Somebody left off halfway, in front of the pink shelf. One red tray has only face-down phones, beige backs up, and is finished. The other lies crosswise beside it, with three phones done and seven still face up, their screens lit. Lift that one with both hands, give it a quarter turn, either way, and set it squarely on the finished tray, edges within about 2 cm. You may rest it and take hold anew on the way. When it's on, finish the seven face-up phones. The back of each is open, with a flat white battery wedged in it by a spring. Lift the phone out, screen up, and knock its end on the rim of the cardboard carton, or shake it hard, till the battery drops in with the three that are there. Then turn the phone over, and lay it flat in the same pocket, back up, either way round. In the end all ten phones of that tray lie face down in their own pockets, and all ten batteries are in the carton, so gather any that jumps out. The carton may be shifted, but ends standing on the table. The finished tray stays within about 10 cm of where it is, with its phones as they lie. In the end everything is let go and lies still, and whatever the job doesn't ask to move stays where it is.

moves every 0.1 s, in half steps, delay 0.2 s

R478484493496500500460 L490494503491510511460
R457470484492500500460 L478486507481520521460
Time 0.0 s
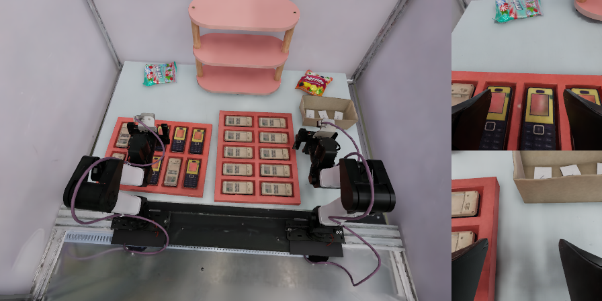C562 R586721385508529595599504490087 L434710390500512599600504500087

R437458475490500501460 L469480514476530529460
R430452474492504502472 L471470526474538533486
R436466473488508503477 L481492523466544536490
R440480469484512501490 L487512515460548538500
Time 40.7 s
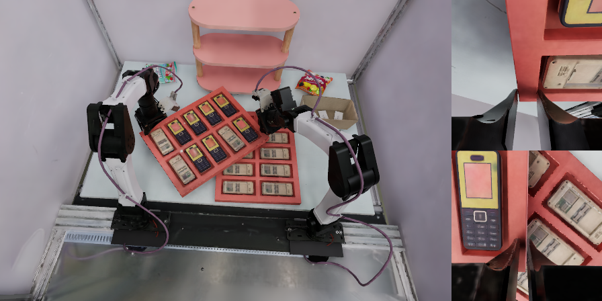C562 R540715391461580547578502562008 L428717385497600496563499422022

R540490564508456508493 L578476394492456498490
R535490560507458510493 L578478394490456499490
R529490557507458512493 L580478392488456499490
R525488555507458514493 L582480391488456497490
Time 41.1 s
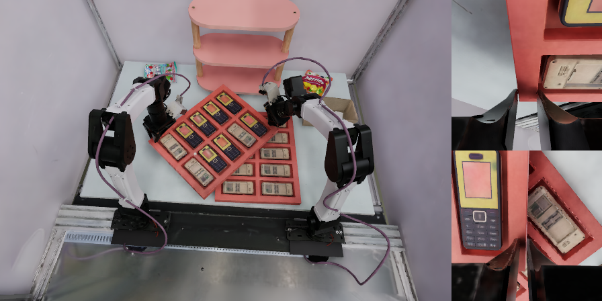C562 R549715399456581539568501573008 L439716376496600498574502433022

R523488553507458516493 L582482391486458497490
R519486547507458516493 L584482389486458495490
R514486543505460518493 L586482389486458495490
R510488538505460520493 L584482387484458495490
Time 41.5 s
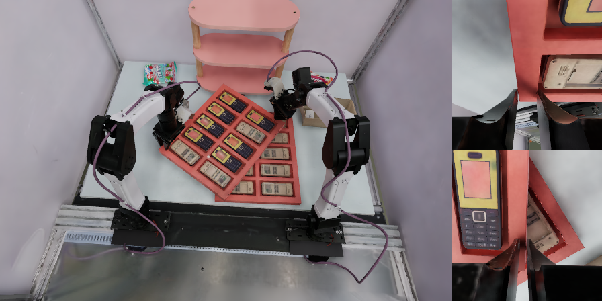C562 R555715406452582532556500583008 L449715367495600499583503444022

R508490534503460520493 L586484387484458495490
R506492530503462520493 L586484389482458493490
R501492526501462522493 L586484389482458493490
R499490520501462522493 L586484389482460493490
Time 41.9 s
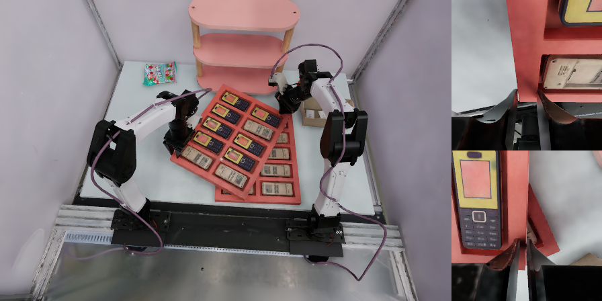C562 R560715412449582526544499590008 L461715359495600500590504456022

R499490518499462524493 L588482389482460493490
R497490514499464524493 L586482391482460493490
R495490510501464524493 L586482393481460491490
R492492506505466524493 L586482395482462493490
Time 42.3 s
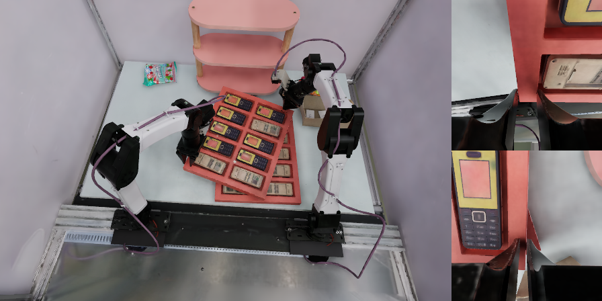C562 R564715417447583518531499595008 L473715350495600500595504469022

R492492504507466524493 L587480399482462493490
R492492506511468523493 L583480407482464493490
R493492510515468523493 L582480417480466493490
R491500511515472523493 L574488428480470493490
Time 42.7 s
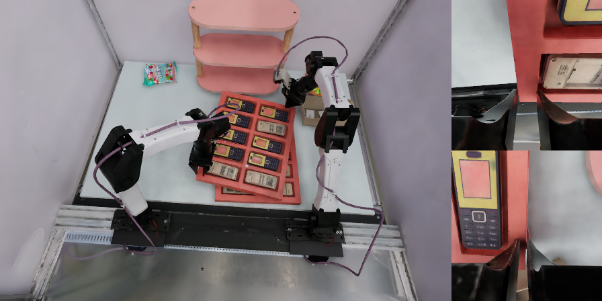C562 R566715418445583512519498598008 L484715341496600501598504481022

R487504513515474523493 L569492434481472491490
R483508511513476523493 L555498441482474493490
R479512511511480525493 L547500445482476493490
R479512511507482526493 L540502454482480493490
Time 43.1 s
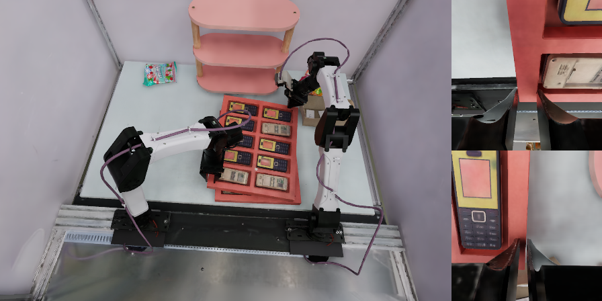C562 R568717418445583510511495599008 L492717335496600500599504488022

R478514509505486526493 L534504458484482493490
R478518509503488526493 L528508462484484493490
R478516507503490526493 L524510465486484495490
R478510507503492526493 L520508467486486495490
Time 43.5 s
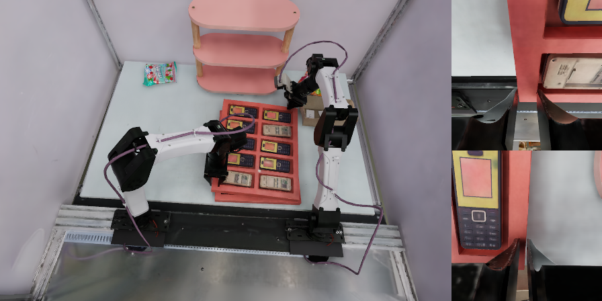C562 R568720419445583508506495600008 L494719334497600498600503492022

R478512507502494528493 L518512467488486495490
R478516507502494530493 L518516467488488497490
R476518507500494530493 L516518467488488499490
R476520505500494530493 L516518467490488499490
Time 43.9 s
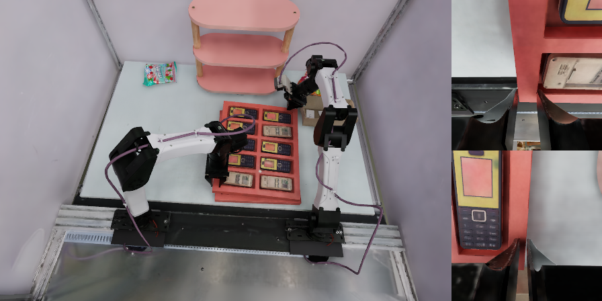C562 R568721419445583507505495600008 L495720334497600498600502493022

R476520505500496530493 L514516469490488499490
R476518505500496530493 L512512469490488499490
R476518505498496530493 L512510469488488501490
R476518505498496530493 L510508469488490501490
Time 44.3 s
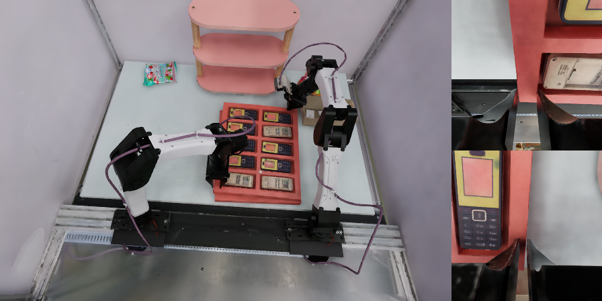C562 R568721419445583507504494600008 L496721333498600498600502493022

R476518505498496530493 L510508471488490501490
R476518505498498530493 L510506471488490501490
R474518505498498530493 L509504473490490499490
R472518506499498526493 L509504473490490499490
